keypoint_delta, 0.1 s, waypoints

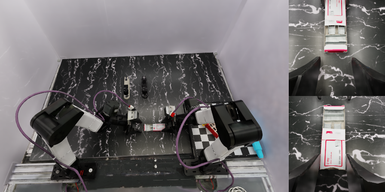R 80 815 338, -92 39 -1, -1 2 100, 40. L -41 811 337, 92 38 0, 1 -2 -100, 51. Camera 835, -2 84 55, 100 2 0

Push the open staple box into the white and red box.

R501501500499498506499498495 L501499500499503515499502487
